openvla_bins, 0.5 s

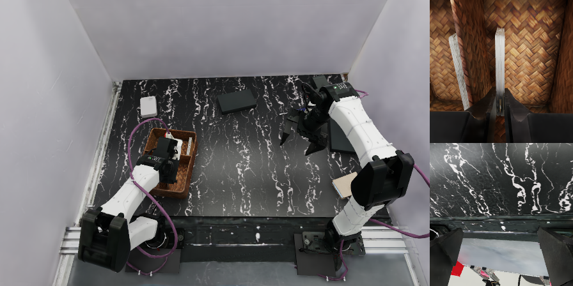R 273 7 884, -21 45 87, 93 36 4, 90. L -171 131 984, 1 12 99, 98 18 -3, 8. Camera 966, -3 -51 -86

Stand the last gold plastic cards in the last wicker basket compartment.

128 128 128 128 128 128 254 129 129 129 129 126 127 65
